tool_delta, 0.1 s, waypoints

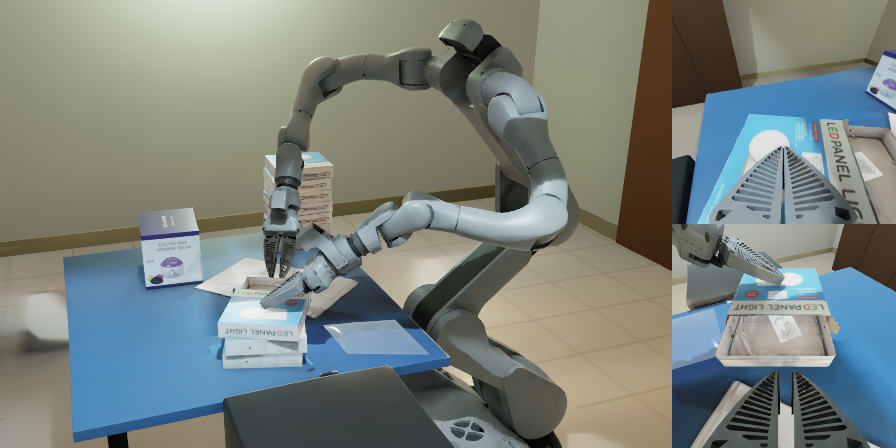R -151 772 1730, -8 72 -69, -99 0 11, 16. L -157 746 1522, -82 57 0, 0 0 100, 0. Camera 872, 0 34 94, 100 0 0

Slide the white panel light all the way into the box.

R528491526500495500502 L500500500500500500500
